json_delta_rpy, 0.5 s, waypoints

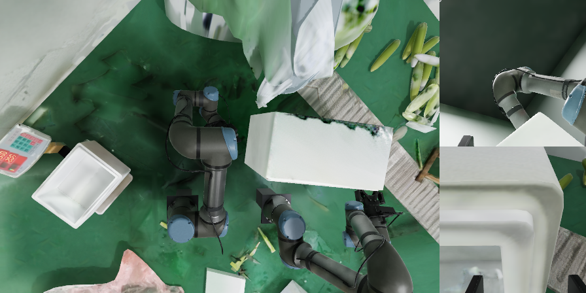R 158 -691 353, 86 -9 -50, -11 -99 1, 72. L 338 -8 369, -62 -44 65, -75 7 -66, 88. Camera 448 199 1441, -9 -11 -99, 2 -99 11

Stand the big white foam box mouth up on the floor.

{"right": {"position": {"x": 11.6, "y": -0.6, "z": -7.2}, "rotation": {"roll": 0.4, "pitch": 0.1, "yaw": -0.1}, "grip": 0.34}, "left": {"position": {"x": 0.0, "y": 0.1, "z": 0.2}, "rotation": {"roll": 0.0, "pitch": 0.1, "yaw": 0.1}}}
